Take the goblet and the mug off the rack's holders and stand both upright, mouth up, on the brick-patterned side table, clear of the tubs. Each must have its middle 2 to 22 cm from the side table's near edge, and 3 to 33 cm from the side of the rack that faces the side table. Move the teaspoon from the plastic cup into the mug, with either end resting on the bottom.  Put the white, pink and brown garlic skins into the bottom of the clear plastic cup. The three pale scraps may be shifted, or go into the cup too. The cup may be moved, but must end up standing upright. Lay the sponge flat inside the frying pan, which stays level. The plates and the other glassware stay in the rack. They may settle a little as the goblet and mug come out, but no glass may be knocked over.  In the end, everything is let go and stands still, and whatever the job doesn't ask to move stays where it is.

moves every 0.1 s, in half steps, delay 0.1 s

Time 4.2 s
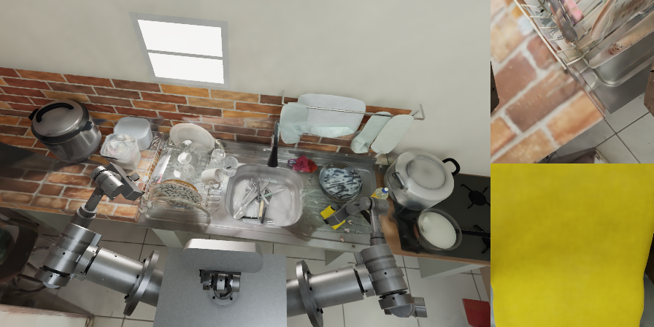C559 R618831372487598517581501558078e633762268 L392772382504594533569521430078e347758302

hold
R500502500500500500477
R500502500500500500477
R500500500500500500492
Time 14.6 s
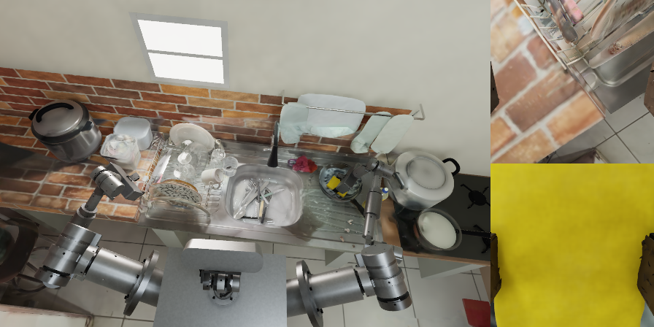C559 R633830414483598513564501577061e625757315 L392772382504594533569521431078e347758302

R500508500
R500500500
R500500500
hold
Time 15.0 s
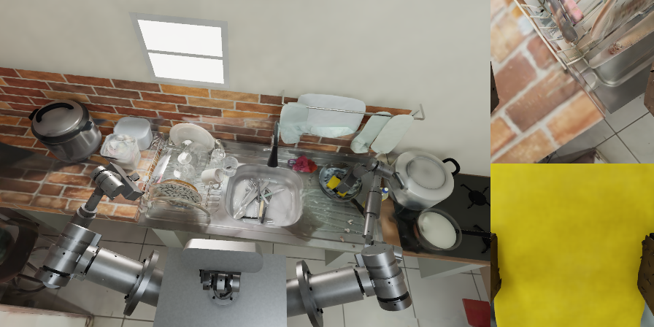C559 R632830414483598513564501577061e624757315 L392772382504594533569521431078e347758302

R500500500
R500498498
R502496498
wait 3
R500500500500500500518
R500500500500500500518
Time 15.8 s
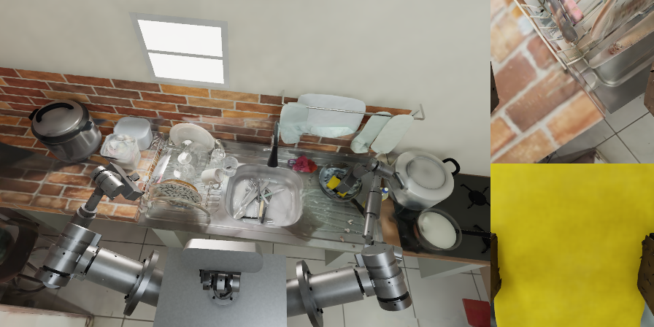C559 R632830414483598513564501577073e624757315 L392772382504594533569521431078e347758302

R500500500500500500505
hold
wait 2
R500486498
R500472500
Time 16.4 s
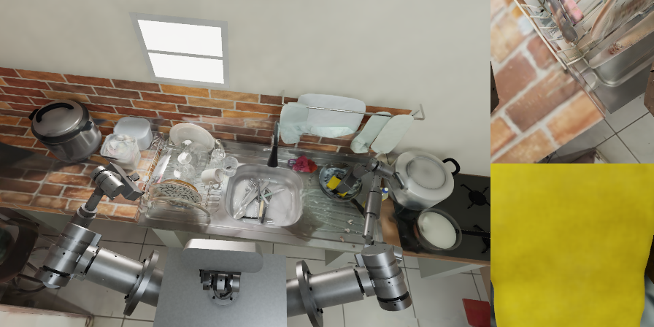C559 R632829414483598513563501577078e625757315 L392772382504594533569521431078e347758302

R498454500
R496438501502500502500
R483444498508496510500
R468452495514494515500
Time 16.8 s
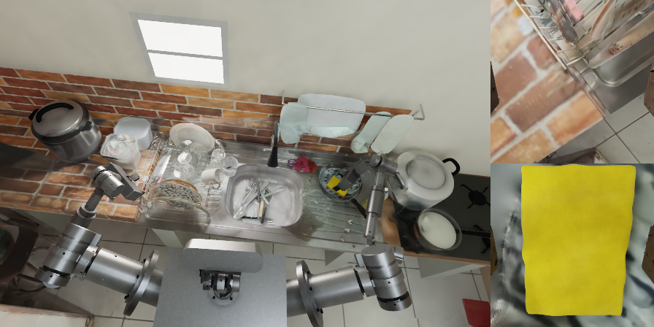C559 R630817414480597516562500578078e625758313 L392772382504594533569521431078e347758302

R459460493517492521500
R449464491520490524500
R448464489520490526500
R448466489520490526500
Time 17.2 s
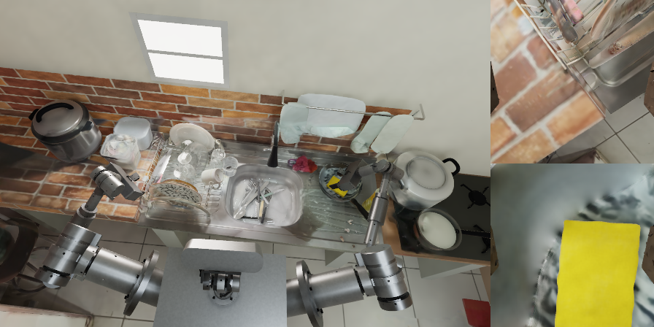C559 R620809412462588527556500583078e624761307 L392772382504594533569521431078e347758302

R470482494511494514500
R493498497
hold
hold
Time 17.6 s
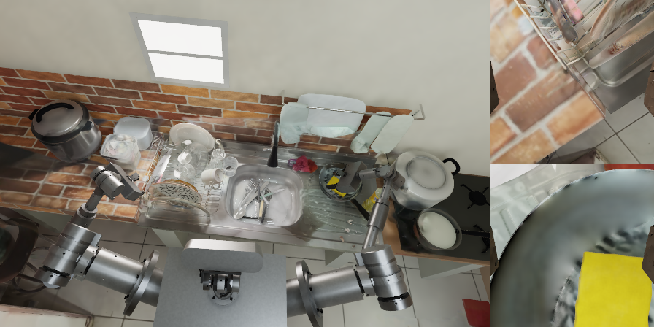C559 R616807411456585529554499584078e622762304 L392772382504594533569521431078e347758302

R490500502502500502500e498502498
R465504508505498505500e492504493
R433508513508494510500e488508490
R401510516512490516500e481510486
R372512516515490521500e475514481
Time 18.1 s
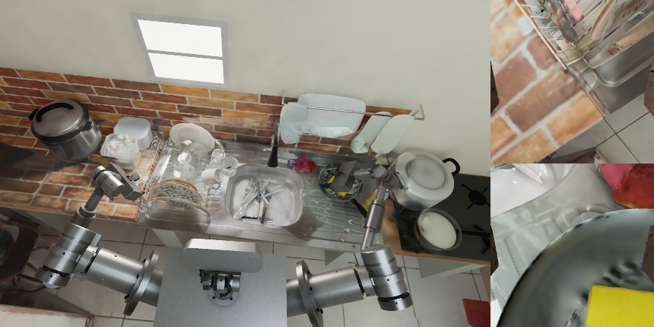C559 R603808414448579533551497586078e619764301 L392772382504594533569521431078e347758302

R349508513517492529500e470516474
R331502504516492533500e465518471
R317494497514494538500e462518467
R312486490511500543500e461516463
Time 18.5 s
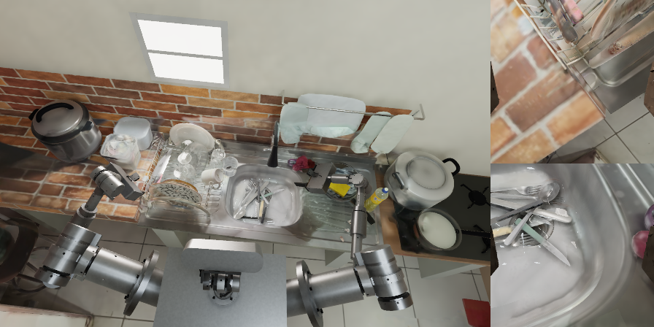C559 R567808416429559539547498588078e612768295 L392772382504594533569521431078e347758302

R316482481507504543500e458516460
R324478473504506544500e456514460
R335476469498510546500e456512460
R349480466491514545500e458510460
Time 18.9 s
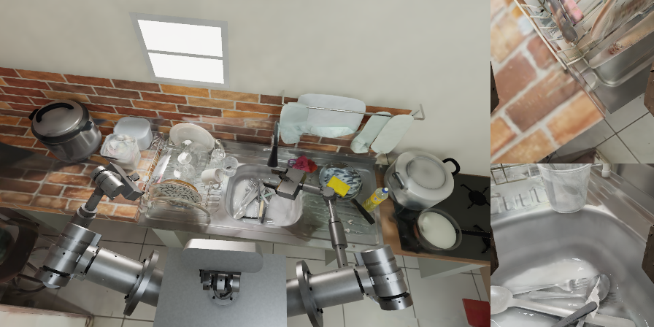C559 R529803411416531545550511586078e603771287 L392772382504594533569521431078e347758302

R365486462487516542500e458508460
R381492461481516537500e461506462
R393502460479516533500e464504465
R407510461475516528500e466502468
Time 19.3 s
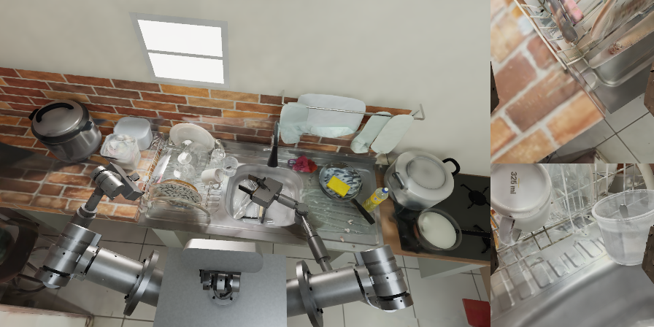C559 R505802404416514552553533578078e596772280 L392772382504594533569521431078e347758302

R422516460474514522500e471500470
R435518463478512519500e474500475
R448518468483510514500e480500482
R464516475486506509500e487500487
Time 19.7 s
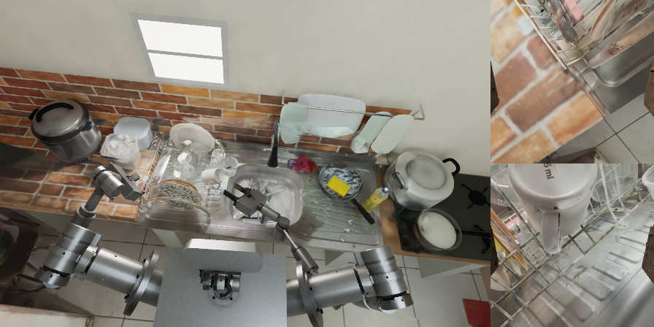C559 R489805397419510558554554565078e590772274 L392772382504594533569521431078e347758302

R481510486491502504500e492500492
R493504495e497500497
hold
hold
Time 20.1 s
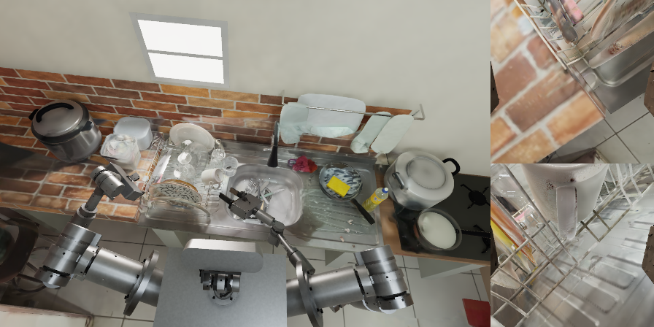C559 R485807394420511559553559561078e588772273 L392772382504594533569521431078e347758302

hold
hold
R493500506500500500460
R484500512500500502460
R482500512500500502478
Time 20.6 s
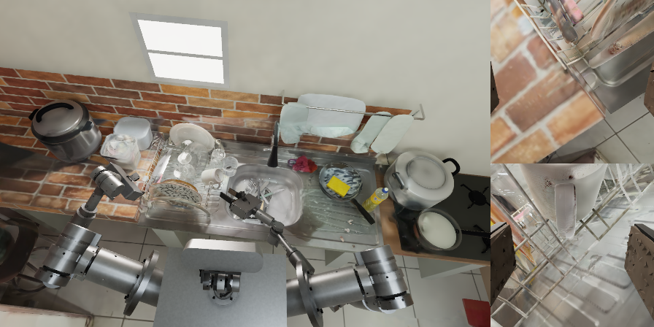C559 R484808394420511559553559561051e588772273 L392772382504594533569521431078e347758302

R484498510500500500493
R486498509
R488500509
R491500506
